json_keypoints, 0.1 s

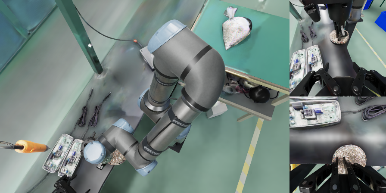R 226 -50 42, 0 -1 -100, 2 -100 1, 22. L 264 106 84, -15 -55 -82, -96 27 0, 87. Camera 49 -90 1073, 15 -29 -95, -89 -46 0
{"right": {"points": [225.2, -48.9, 162.4, 225.3, -29.0, 42.2, 226.0, -70.7, 42.6]}, "left": {"points": [282.1, 172.2, 182.5, 212.4, 120.1, 84.1, 315.6, 91.7, 84.2]}}

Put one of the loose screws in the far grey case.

{"right": {"points": [225.7, -47.1, 161.8, 225.9, -26.8, 41.7, 226.6, -68.9, 41.9]}, "left": {"points": [282.0, 171.9, 182.3, 212.2, 119.8, 83.9, 315.5, 91.5, 83.9]}}
